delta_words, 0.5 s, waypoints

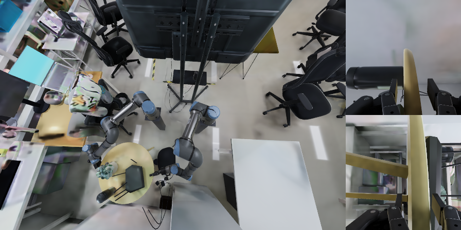R -298 1350 -264, -96 0 -28, 0 -100 0, 41. L -868 1351 -232, 40 0 -92, 0 100 0, 42. Camera 2058, -4 96 29, 100 5 0

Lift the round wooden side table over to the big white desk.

R right 0 open 1 L up 4 near 1 tipaway 0 close 1
